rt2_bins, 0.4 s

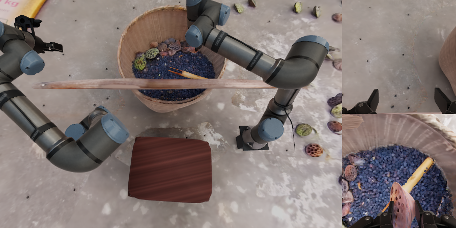R 481 -142 496, 1 -14 -99, -95 -31 4, 36. L 374 579 619, 47 0 -88, 1 -100 1, 88. Camera -227 19 1324, 34 -1 -94, -3 -100 0

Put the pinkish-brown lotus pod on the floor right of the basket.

0 132 34 145 128 128 128 255 128 128 128 128 128 128 0
